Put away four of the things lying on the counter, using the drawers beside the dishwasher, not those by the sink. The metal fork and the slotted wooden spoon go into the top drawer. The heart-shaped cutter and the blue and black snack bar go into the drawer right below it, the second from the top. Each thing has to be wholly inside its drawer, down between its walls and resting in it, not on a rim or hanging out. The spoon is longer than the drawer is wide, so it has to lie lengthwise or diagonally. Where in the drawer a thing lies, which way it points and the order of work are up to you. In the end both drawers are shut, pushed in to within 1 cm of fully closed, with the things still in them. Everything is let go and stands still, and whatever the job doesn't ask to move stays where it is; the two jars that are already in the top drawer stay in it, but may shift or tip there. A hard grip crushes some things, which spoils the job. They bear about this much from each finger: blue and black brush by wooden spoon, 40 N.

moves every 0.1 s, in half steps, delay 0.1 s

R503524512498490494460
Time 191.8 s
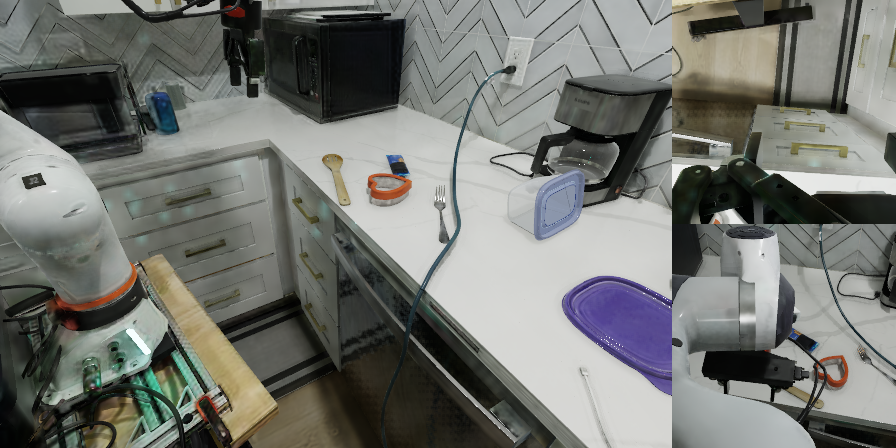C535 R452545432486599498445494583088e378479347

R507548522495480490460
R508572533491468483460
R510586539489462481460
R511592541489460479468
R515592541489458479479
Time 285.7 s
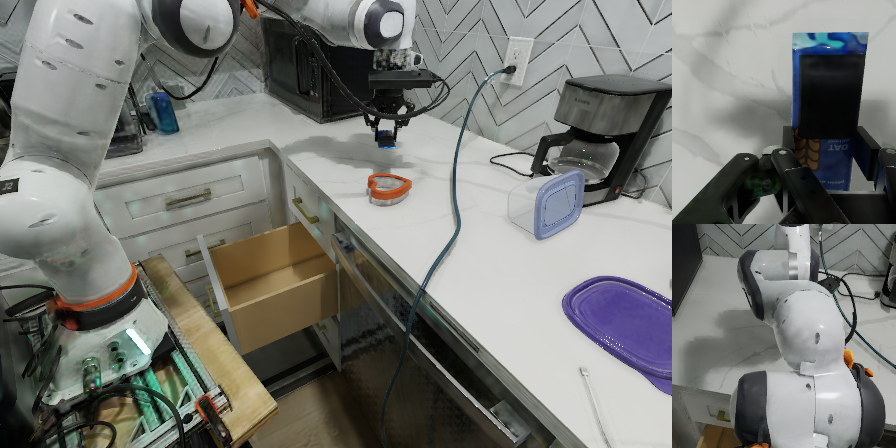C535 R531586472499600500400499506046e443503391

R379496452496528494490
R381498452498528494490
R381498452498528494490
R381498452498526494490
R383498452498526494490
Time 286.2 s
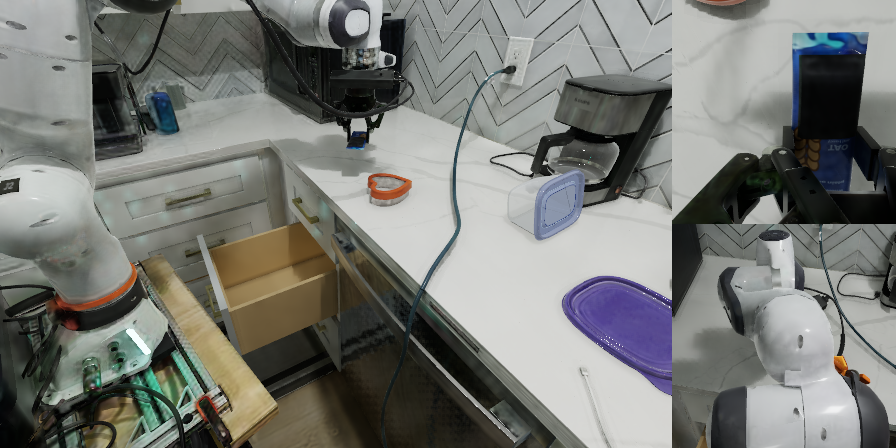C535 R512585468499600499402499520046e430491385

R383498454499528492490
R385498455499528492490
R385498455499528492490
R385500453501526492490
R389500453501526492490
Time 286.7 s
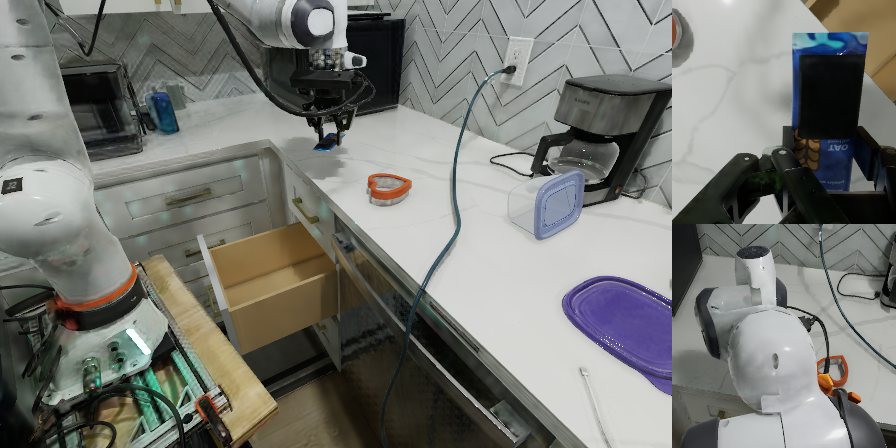C535 R493584465499600498406500533046e417483379

R389506451501528492490
R391510453499530492490
R393516453499530492490
R397528455499530492490
R401538456499532492490
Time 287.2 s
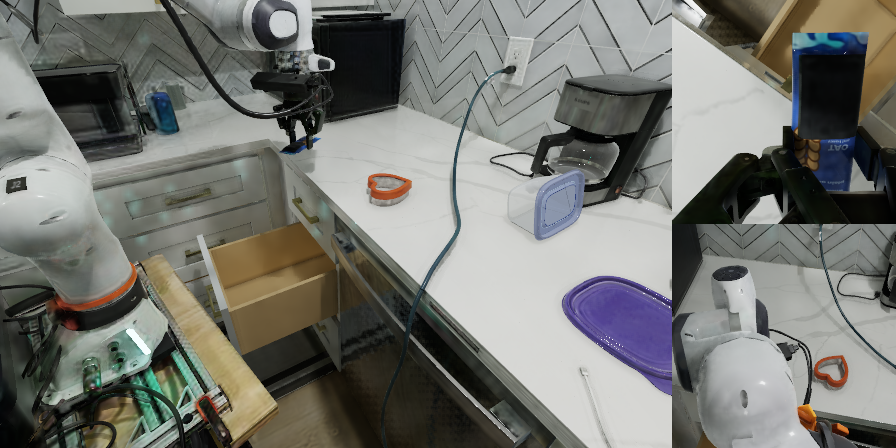C535 R475585461499600497411501546046e404479373

R405544456501532492490
R416558459501534490490
R426570459499536490490
R432578460499536490490
R446586465499534492490
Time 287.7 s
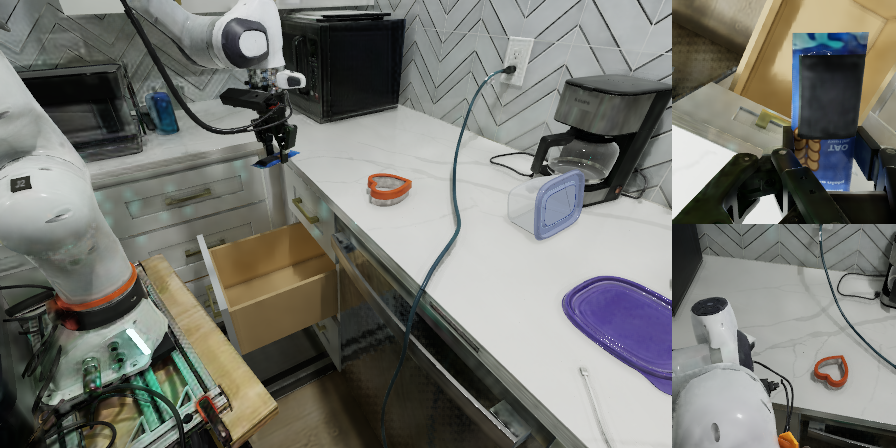C535 R459594458500600496421503561046e397478370

R458592469499532492490
R468596474499530492490
R479604479499530492490
R487610483498528494490
R491612485498526494490
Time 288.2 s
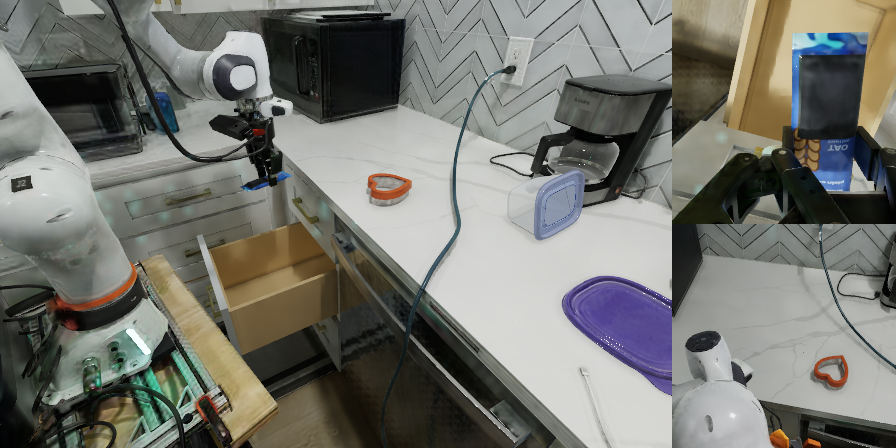C535 R452610455502600496433504574046e399478373

R493612488498524496490
R493612488498524496490
R493610488498524496490
R495610488498524496490
R493610488498522496490
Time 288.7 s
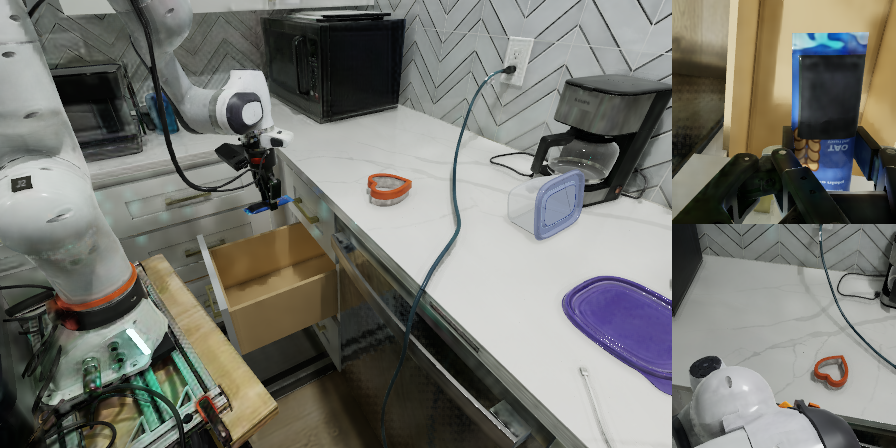C535 R451628455503600494444506582046e411482382

R491610491498522498490
R488608497500516498490
R490608501500510498490
R490606503
R490608503
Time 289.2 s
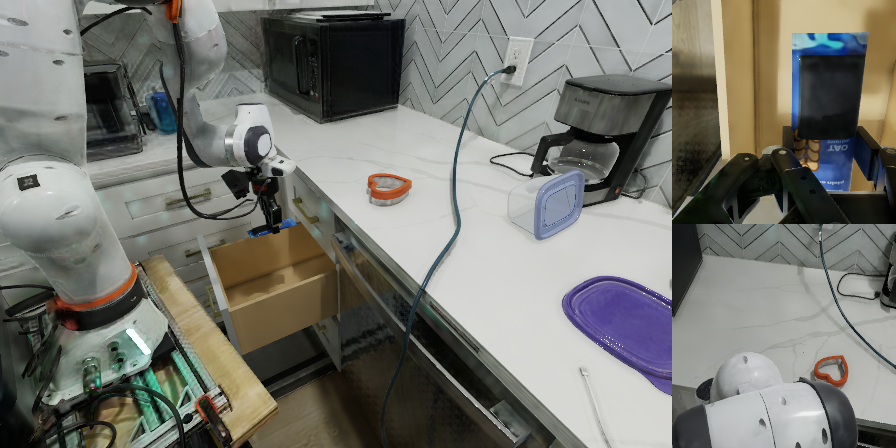C535 R451647453503600493452508587046e423490392

R490608503
R490606503
R490606505
R490606505
R490606505
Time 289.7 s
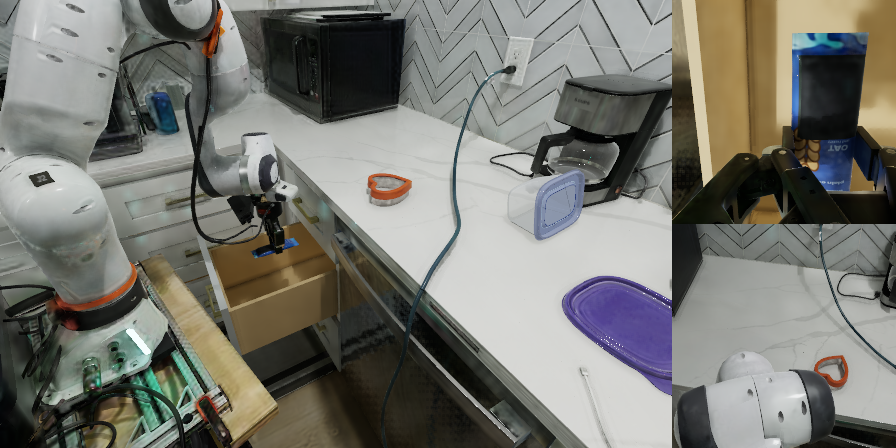C535 R451666453503600492453508588046e431502404

R488606505
R488606505
R488606505
R488606505
R488606505
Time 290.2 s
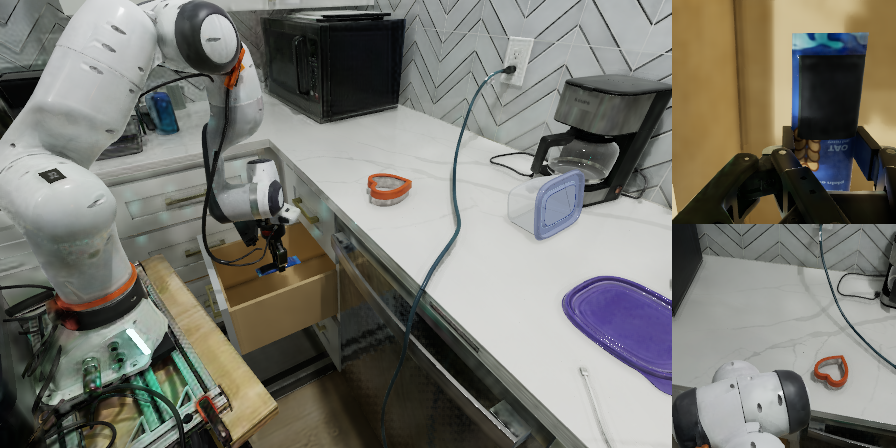C535 R451684453504600492453509588046e434517416

R488606507
R488606507
R486606507
R486602507
R486576505
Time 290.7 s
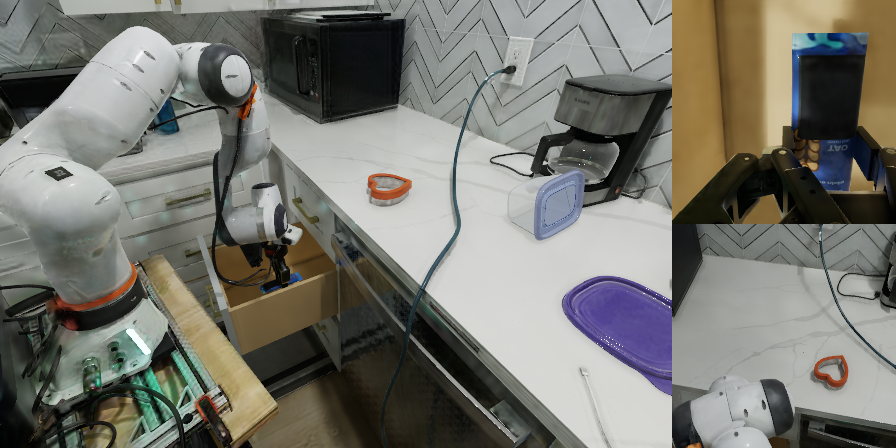C535 R451703453504600491452510587046e435534424

R488568507506502502490
R488558507506504502490
R490552505506504500490
R488544505504504500490
R486538503
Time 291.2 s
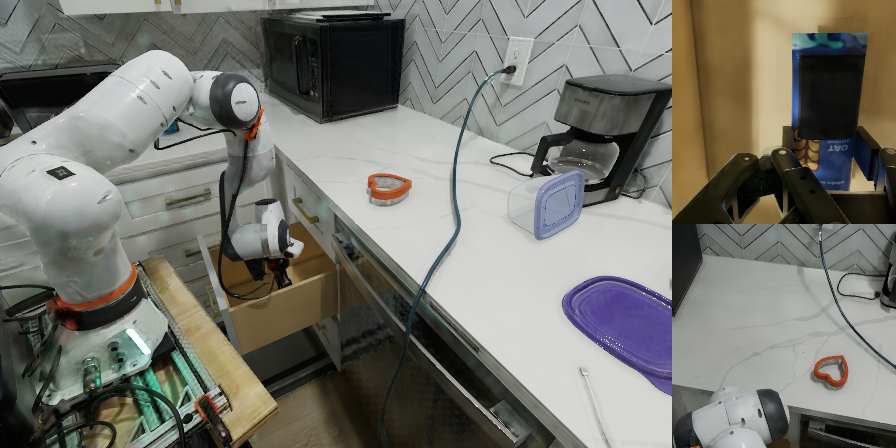C535 R452715453504600492452509587046e436546427

R484532505
R484528505504504502490
R486524503504504502490
R486522503504504502490
R486520503504506502490
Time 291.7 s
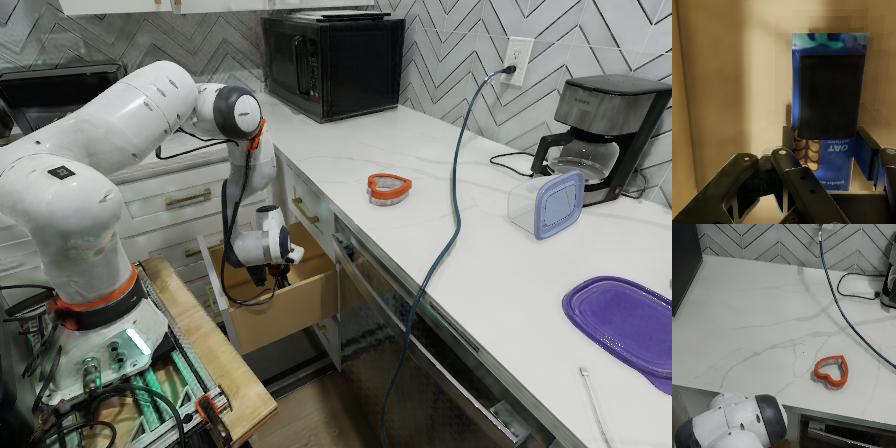C535 R452721453504600492451510587046e435552428

R484520503504506502490
R484516501504506502490
R484510501504506502490
R484504501504506502490
R484502501504506502490
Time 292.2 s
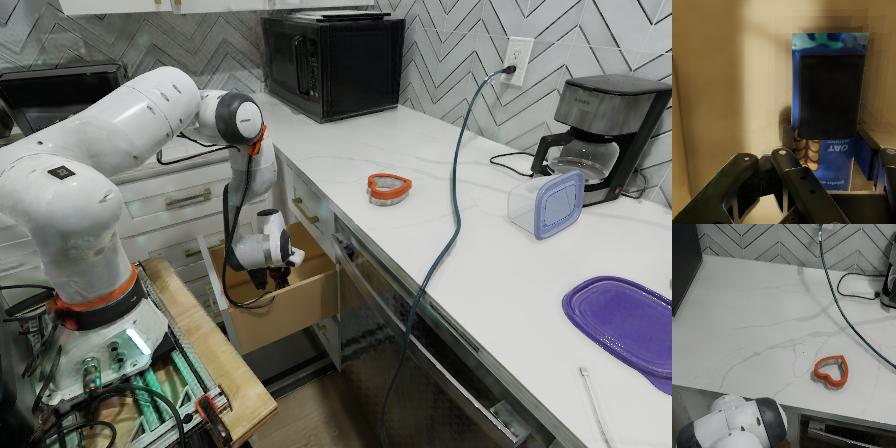C535 R452724453505600492451510587046e435555428

R484500501504506502490
R484500499
R486498497
R488496497
R492496496
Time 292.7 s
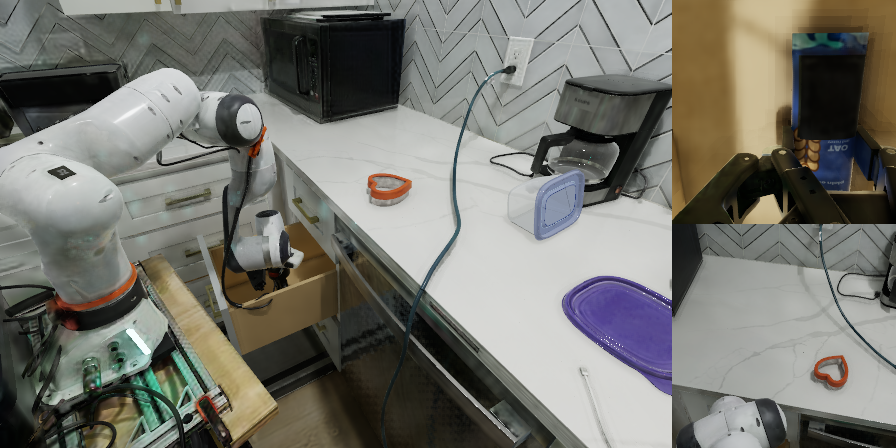C535 R450724454504600493454508588046e435555428

R496494496
R498494496
R500494498
R500494498
R502494500
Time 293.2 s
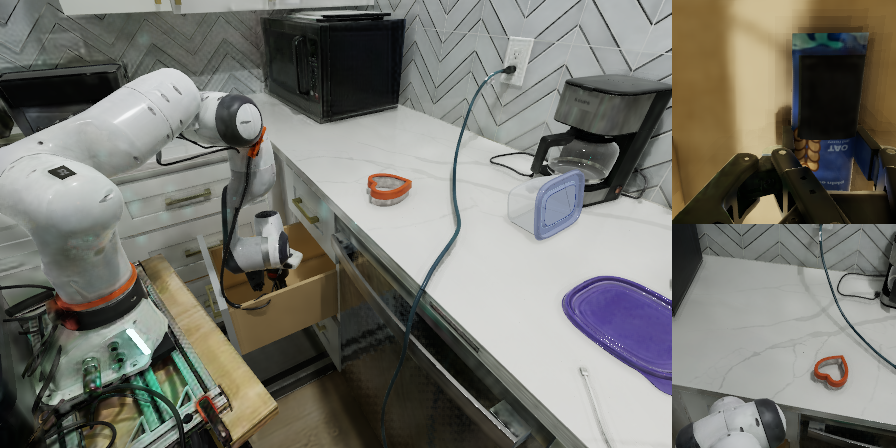C535 R450724454503600493454508588046e435555429

R502494500
R502494500
R502494500
R500496498
hold
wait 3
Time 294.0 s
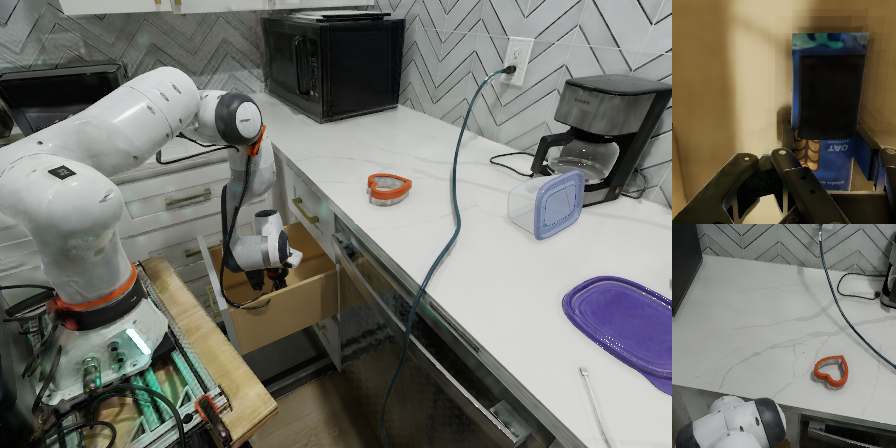C535 R449724454503600493454508588046e435555428

hold
R502500500500498500516
R502500500500498500516
R502500500500500500516
R502500500500500500509
hold
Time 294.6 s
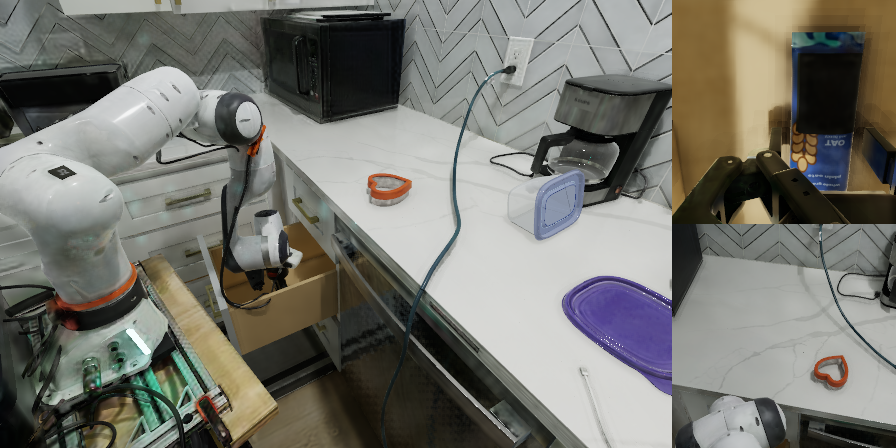C535 R450723454503600493453508588062e435554428

hold
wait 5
R500468500
R500434500
R500386500
R498350498
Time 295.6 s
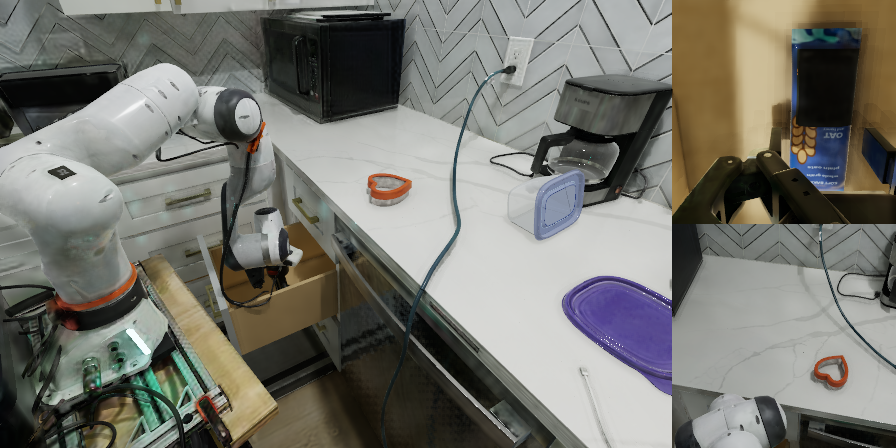C535 R450720454504600494453507588062e435550428

R495328492
R491318487
R487316483
R487316481
R487318479
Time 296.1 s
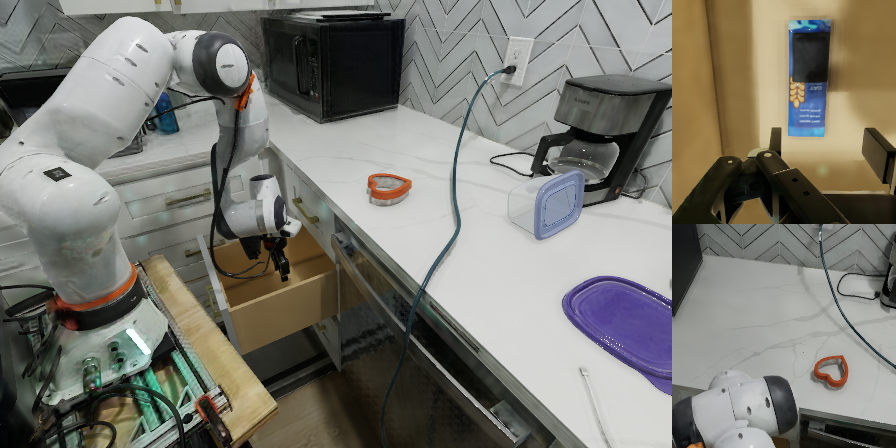C535 R451692456504600495454507589062e435525420

R489320481
R489322481
R489322483
R491324483
R495324484
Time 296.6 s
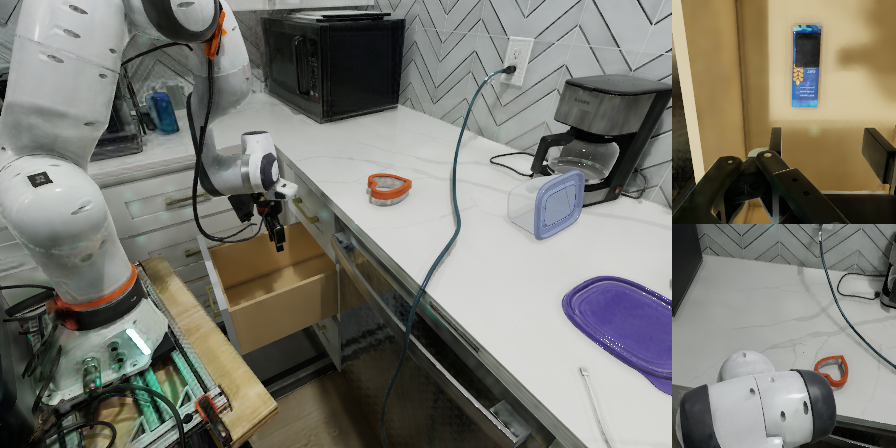C535 R451661456504600494454507589062e430500401

R499326482500496502526
R503326484500496502526
R507328484502496500522
R509328489502494500513
R511328491504494500500
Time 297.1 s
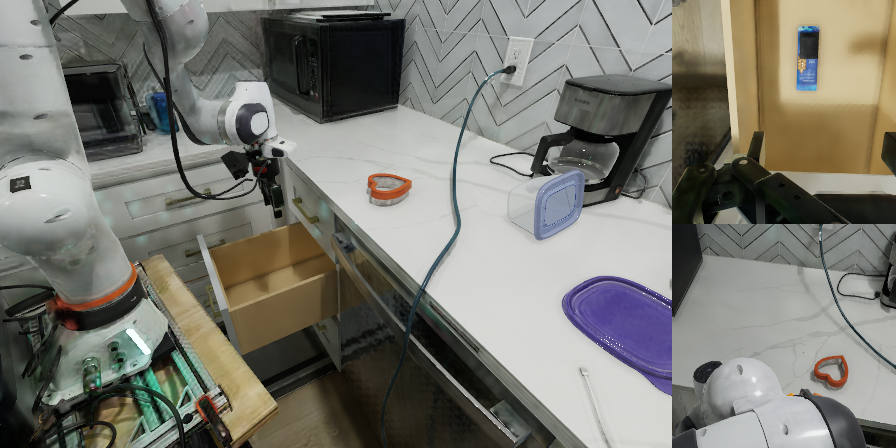C535 R454630454503600494454507588086e413483382

R510330493504494502500
R523332491504494502500
R536336494506494504500
R551358493506494504500
R559382494508494506500
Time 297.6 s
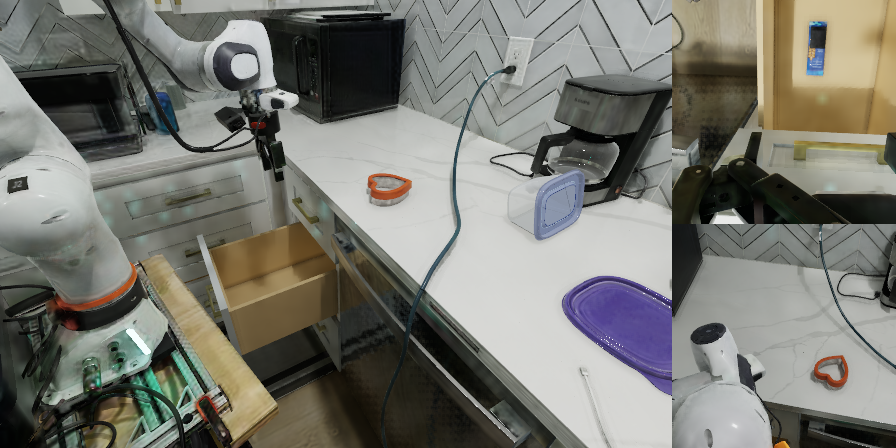C535 R459600450505600493452508587088e394478369

R567414492507494508500
R571436490505494508500
R573450491505494508500
R579464491505494508500
R583476491505494508500
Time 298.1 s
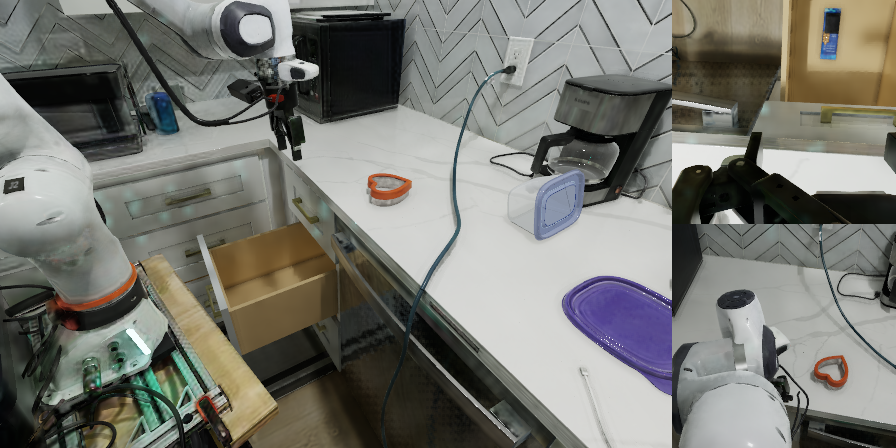C535 R472585444505600495451507587088e391477365

R587486491505494508500
R593496492503494508500
R597502490504492506500
R599506490504492506500
R601508490504492506500
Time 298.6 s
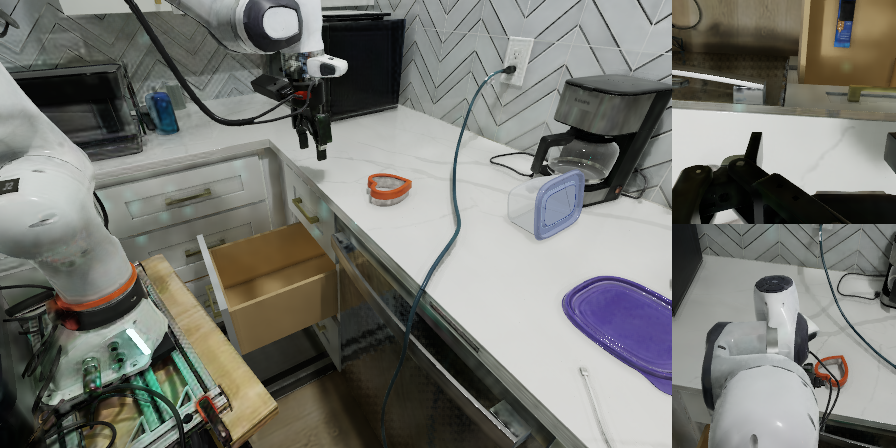C535 R487583436503600497450504586088e397477366

R603510491504494504500
R605510491504494504500
R607510491504494504500
R609510491504492504500
R609510491504492502500
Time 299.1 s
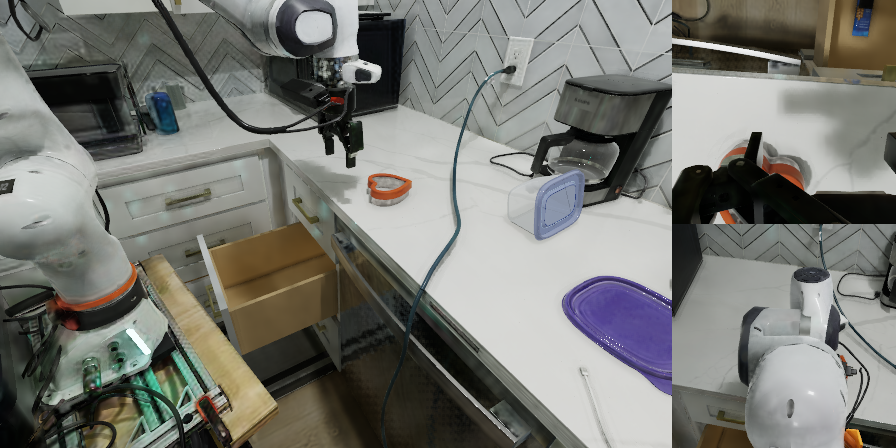C535 R503584429502600498449503586088e406478368

R609514491502494502500
R607516491502494504500
R599518494502494504500
R582516499502494504500
R572514503502494504500
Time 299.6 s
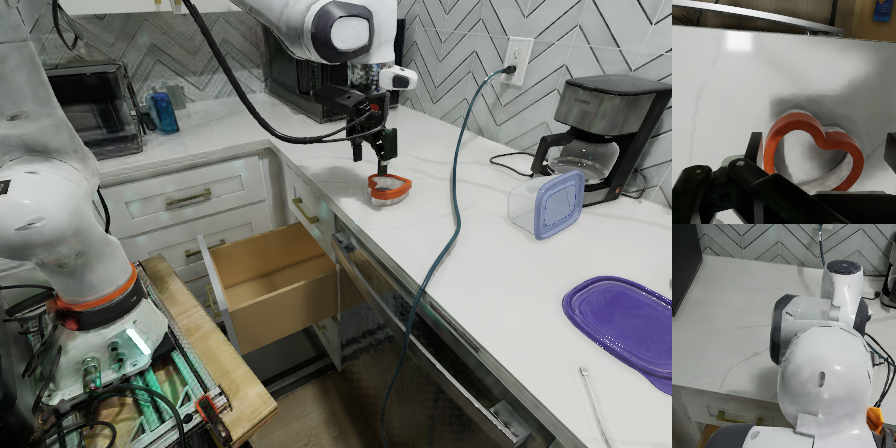C535 R519586423502600498448502585088e417481370

R562512506502494502500
R556512508502494502500
R550510509502494502500
R545510511502494502500
R541510511502494502500
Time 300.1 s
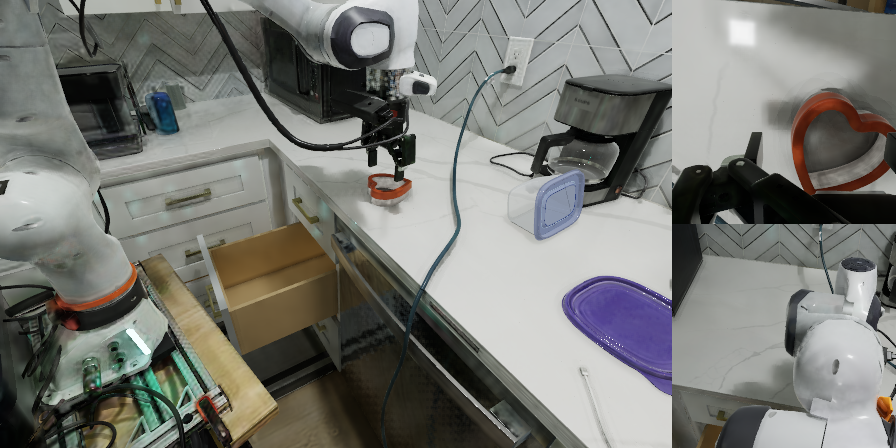C535 R527588420501600498447502585088e423483371

R535508512502494502500
R533508512502494502500
R533508512502496502500
R535510510
R531508512502496502500
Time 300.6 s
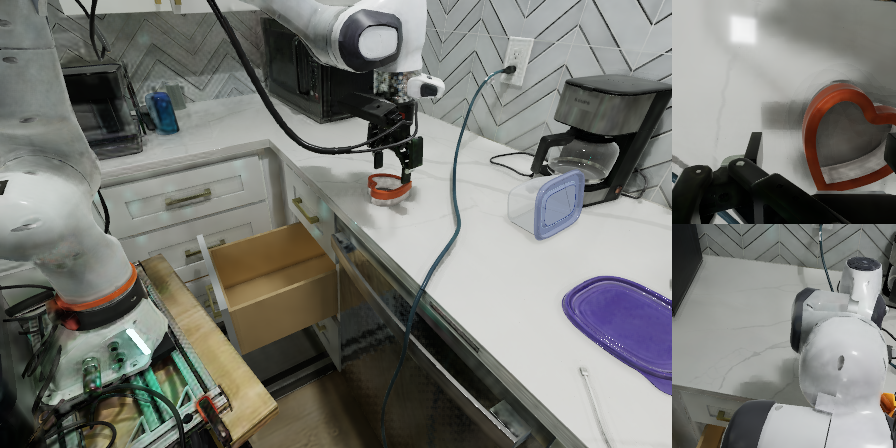C535 R530589419501600499447502585088e425484372

R527508514502496504500
R523506515502494502500
R519504517502494502500
R519504517502496502500
R519504517
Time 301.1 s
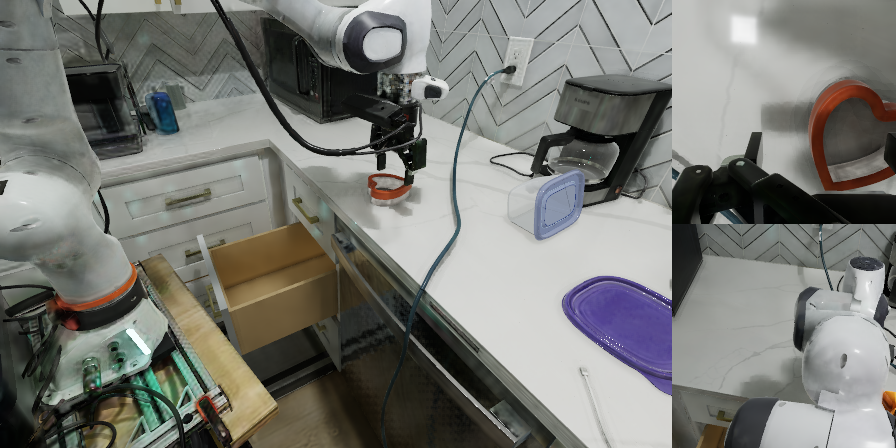C535 R532589419501600499446502584088e427485372

R517504517
R511504515
R505502512
R499500508
R496498506
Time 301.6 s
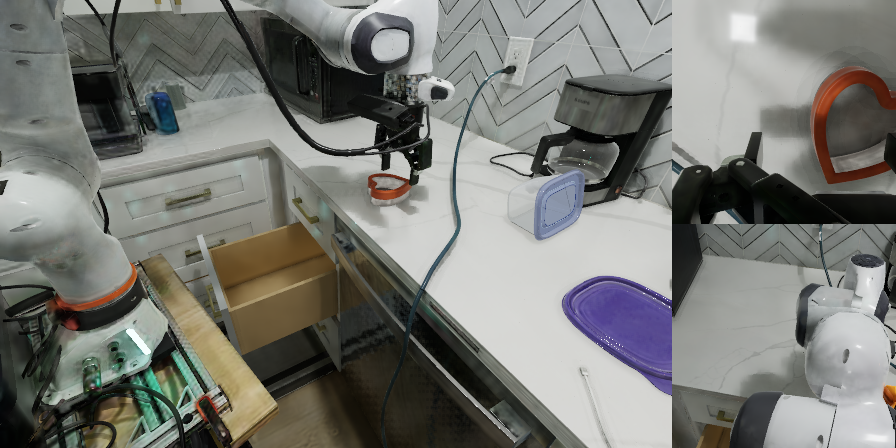C535 R534590420500600499445501584088e429486373

R494496504
R494498500
R496498498
R496498498
R496498496
